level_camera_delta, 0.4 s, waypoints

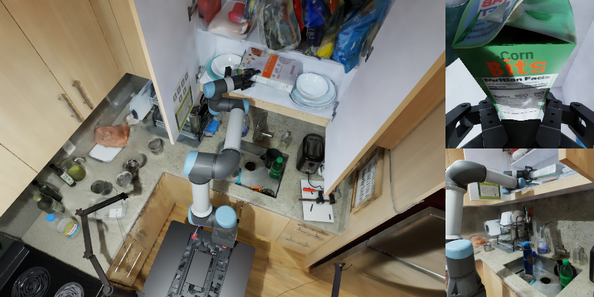R 183 959 1078, 90 7 43, 10 -99 -4, 51. Camera 1876, 0 84 54, 100 0 0

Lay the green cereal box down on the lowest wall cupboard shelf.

R502509504500500500534
